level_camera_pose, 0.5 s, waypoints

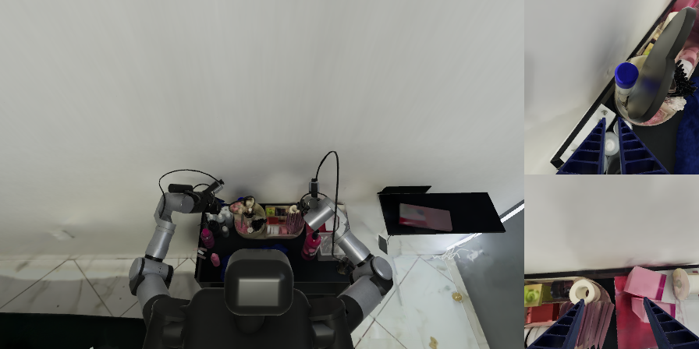R 228 1212 654, 1 78 63, 100 1 -2, 69. L -160 1215 658, 58 70 41, 60 -2 -80, 16. Camera 1412, 1 83 56, 100 -1 0
R557803414501578563600501498069 L460804414558570541560498420016

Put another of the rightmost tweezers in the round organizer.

R543811419504580560600500492063 L464811421561568540558496419015
